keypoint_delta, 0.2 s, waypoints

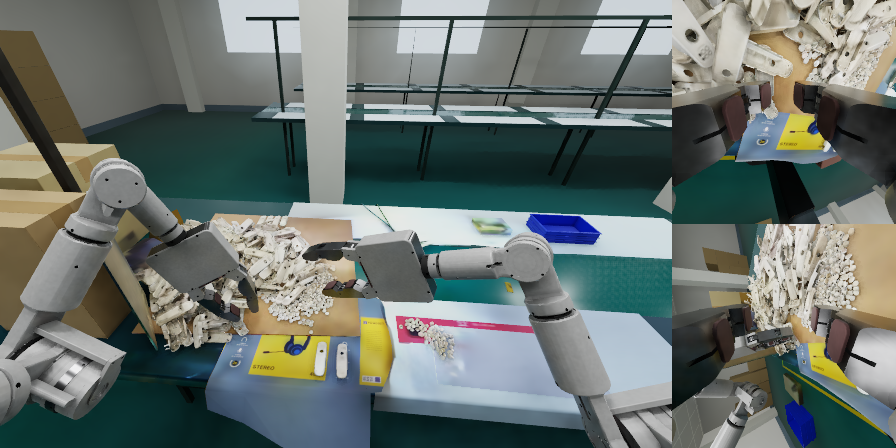R -42 499 525, -77 47 43, 40 88 -23, 101. L -248 625 505, 34 94 8, 91 -35 23, 45. Base. Camera 662, 0 55 83, 100 0 0

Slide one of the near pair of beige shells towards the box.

R500500500500500500500500500 L502502500496502499504498501 B500500500
